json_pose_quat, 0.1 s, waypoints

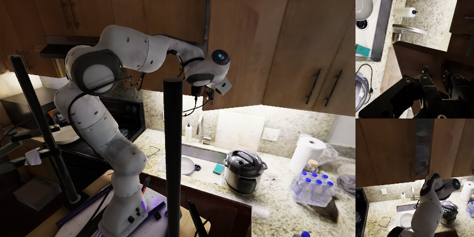R 534 -154 850, 65 32 -69, 61 31 73, 22. Camera -332 -444 1182, 77 43 -48, 49 -87 0
{"arm": {"position": [0.534, -0.154, 0.850], "rotation": [0.213, 0.482, 0.782, 0.333], "gripper": 0.022}}

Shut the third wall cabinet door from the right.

{"arm": {"position": [0.582, -0.116, 0.850], "rotation": [0.221, 0.510, 0.761, 0.334]}}
